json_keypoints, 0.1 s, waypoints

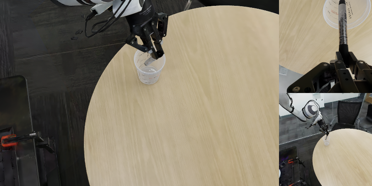R 568 226 202, 25 -50 -83, 87 49 -3, 17. Camera 413 -234 1114, 9 36 -93, 97 -23 0
{"arm": {"points": [538.7, 285.4, 301.9, 552.2, 216.5, 202.9, 584.7, 234.6, 201.6]}}

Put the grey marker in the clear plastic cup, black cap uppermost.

{"arm": {"points": [539.9, 290.1, 254.8, 561.1, 227.1, 154.4, 579.2, 236.9, 154.2]}}
